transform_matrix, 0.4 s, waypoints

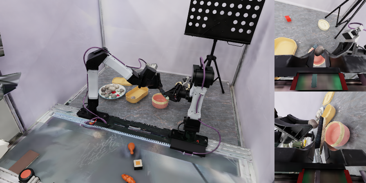R 247 -118 109, 30 94 -16, 36 -27 -89, 32. L 283 -57 148, 88 -31 -35, -19 -93 32, 35. Camera -778 -256 817, 79 26 -56, 32 -95 0
right matrix: 0.882 0.365 0.299 0.247 -0.208 -0.266 0.941 -0.118 0.423 -0.892 -0.159 0.109; gripper: 0.032
left matrix: 0.425 -0.192 0.885 0.283 0.220 -0.926 -0.306 -0.057 0.878 0.325 -0.352 0.148; gripper: 0.035

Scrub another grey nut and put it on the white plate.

right matrix: 0.895 0.328 0.303 0.246 -0.214 -0.279 0.936 -0.119 0.392 -0.903 -0.179 0.104; gripper: 0.000
left matrix: 0.616 -0.147 0.774 0.282 0.087 -0.964 -0.251 0.009 0.783 0.222 -0.581 0.150; gripper: 0.000
